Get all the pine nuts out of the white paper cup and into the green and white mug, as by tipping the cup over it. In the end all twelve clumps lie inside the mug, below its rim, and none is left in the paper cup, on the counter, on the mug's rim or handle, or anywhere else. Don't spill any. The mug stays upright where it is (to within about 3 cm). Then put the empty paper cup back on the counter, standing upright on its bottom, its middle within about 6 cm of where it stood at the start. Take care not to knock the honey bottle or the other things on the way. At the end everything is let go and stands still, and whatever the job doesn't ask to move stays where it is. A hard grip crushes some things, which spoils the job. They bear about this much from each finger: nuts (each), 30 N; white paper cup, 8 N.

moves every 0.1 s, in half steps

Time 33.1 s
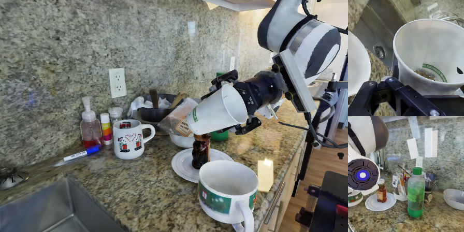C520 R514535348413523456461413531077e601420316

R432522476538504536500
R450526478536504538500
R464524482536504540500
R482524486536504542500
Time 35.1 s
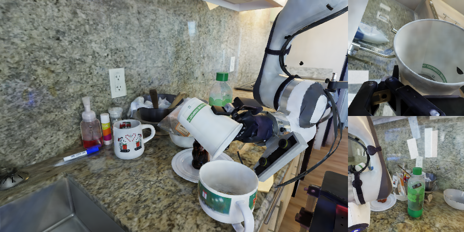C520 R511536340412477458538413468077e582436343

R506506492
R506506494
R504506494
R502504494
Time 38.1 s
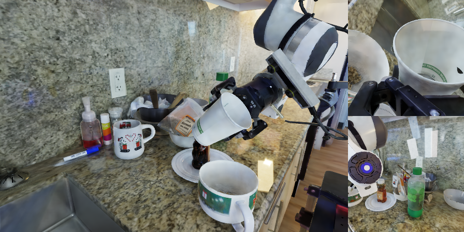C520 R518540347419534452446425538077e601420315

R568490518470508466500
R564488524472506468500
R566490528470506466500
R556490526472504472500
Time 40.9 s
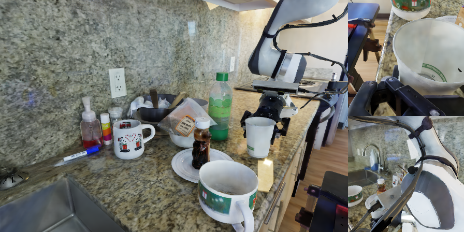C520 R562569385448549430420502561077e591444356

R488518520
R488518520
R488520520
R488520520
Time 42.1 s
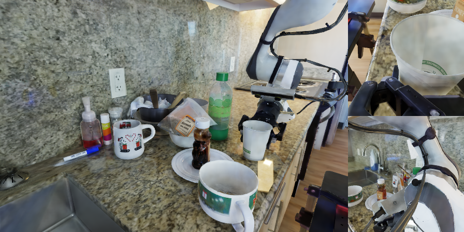C520 R560574387446549431421500562077e590448359

hold
hold
hold
hold
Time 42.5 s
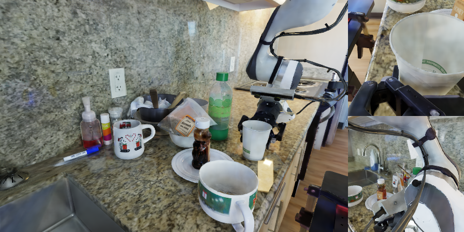C520 R560574387446549431422501562077e590448359

hold
hold
hold
R500498500500500500512
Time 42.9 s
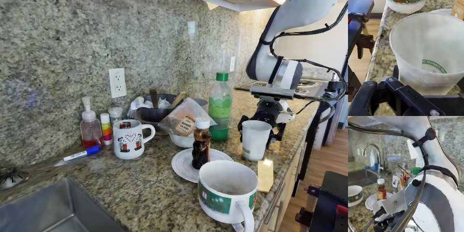C520 R560574387446549431422501562078e590448359

R502498500500500500512
R502498500500500500510
hold
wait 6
R518482520
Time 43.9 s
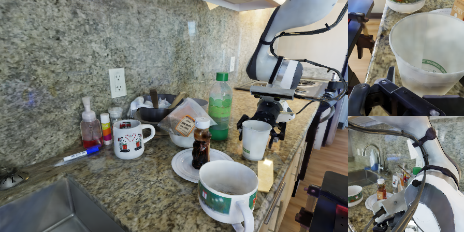C520 R560574387446549431422501563089e591448359

R534466542
R552442562
R566426574
R566410570
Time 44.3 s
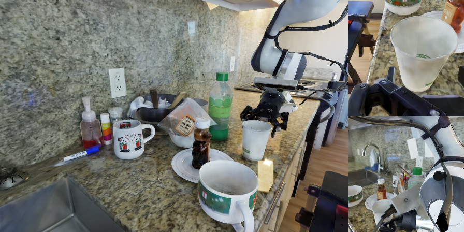C520 R566567396444548432423500564089e594448360

R558398564
R538424540
R522454518
R510482502500494498500
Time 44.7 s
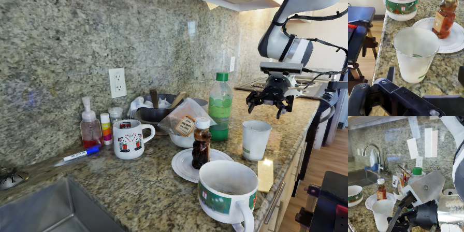C520 R572555404444549433423500564089e598446359

R506498492498494498500
R504502492498494498500
R504502492498494498500
R502502494
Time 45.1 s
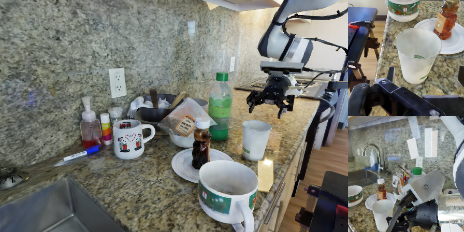C520 R572555403445548432422501563089e598446359

R500502498
R500502500
hold
hold
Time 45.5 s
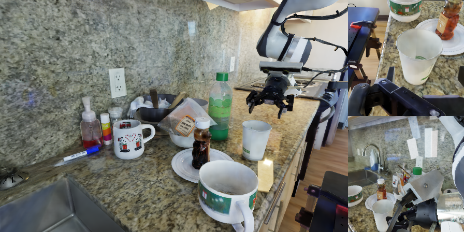C520 R572555402446548431422501562089e597446359

R502502502
hold
hold
hold
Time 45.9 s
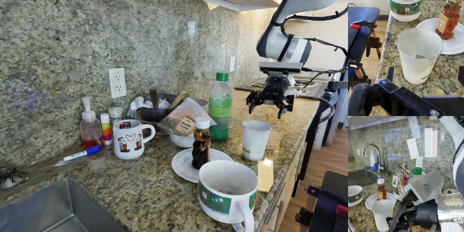C520 R572555403446548431422501562089e597447359

hold
hold
hold
hold
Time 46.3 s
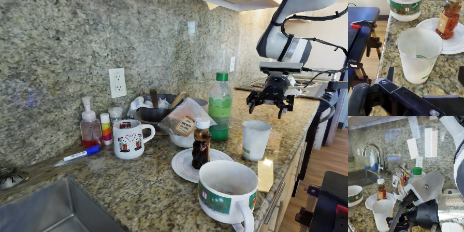C520 R572555403446549431422501562089e597447359

hold
hold
hold
hold
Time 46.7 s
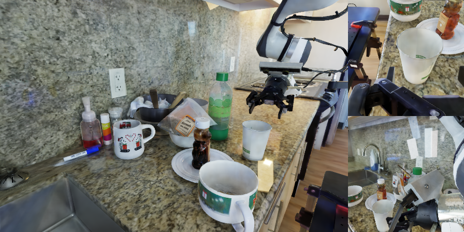C520 R572555403446549431421501562089e597447359

hold
hold
hold
hold
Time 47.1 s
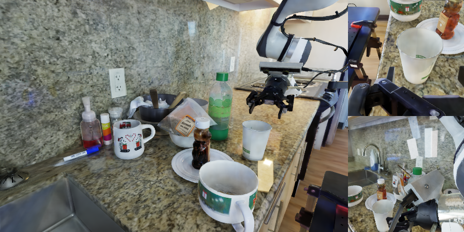C520 R572555403446549431421501562089e597447359

done
